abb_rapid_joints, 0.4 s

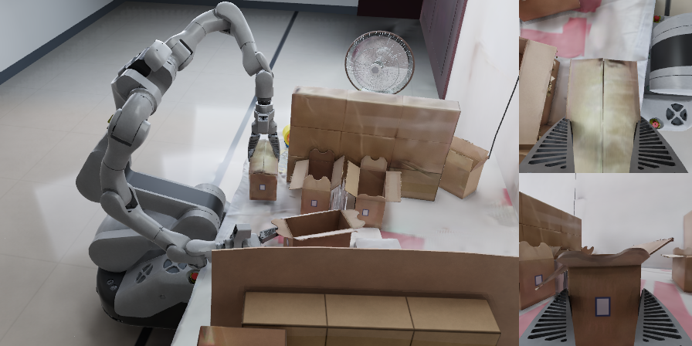R joints -77 1 15 -91 6 25 34, 505 -217 92, 95 31 -1, 31 -95 0, 118. L joints -81 61 143 -135 -57 49 -32, 367 183 167, 2 -18 -98, -100 -5 -1, 109. Camera 535 -1546 1286, -9 82 -56, 99 11 0
T_ROB_R: MoveAbsJ [-77.3,1.2,14.7,-91.3,5.8,24.9,34.1], vmax, fine, tool0;
T_ROB_R: g_MoveTo 117.7;
T_ROB_L: MoveAbsJ [-81.2,61.4,143.5,-135.2,-56.5,49.0,-32.5], vmax, fine, tool0;
T_ROB_L: g_MoveTo 108.6;

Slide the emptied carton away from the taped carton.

T_ROB_R: MoveAbsJ [-76.5,-0.9,17.9,-89.6,9.8,25.4,36.7], vmax, fine, tool0;
T_ROB_R: g_MoveTo 77.3;
T_ROB_L: MoveAbsJ [-72.2,51.7,131.6,-134.3,-66.1,51.9,-25.9], vmax, fine, tool0;
T_ROB_L: g_MoveTo 105.2;
